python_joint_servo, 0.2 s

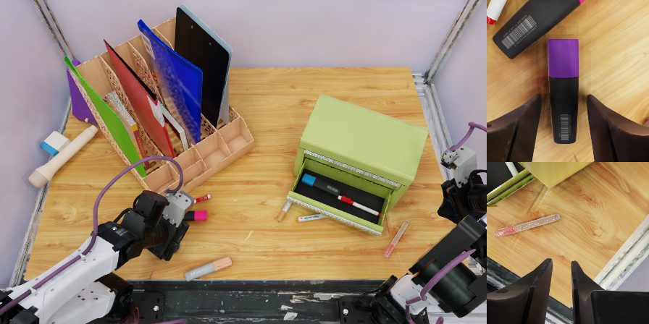R joints -50 81 66 -73 -36 -84, 207 -441 147, 47 35 -81, 59 -81 -1, 21. L joints -29 51 18 -24 4 5, 165 206 18, 43 -31 -85, -58 -82 1, 46. Camera -167 7 972, 51 1 -86, 2 -100 -1
right.servo_j([-0.866, 1.405, 1.154, -1.272, -0.629, -1.474])
right.gripper.move(0.021)
left.servo_j([-0.505, 0.897, 0.309, -0.424, 0.062, 0.095])
left.gripper.move(0.046)

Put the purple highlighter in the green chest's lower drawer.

right.gripper.move(0.022)
left.servo_j([-0.505, 0.878, 0.307, -0.450, 0.063, 0.094])
left.gripper.move(0.041)
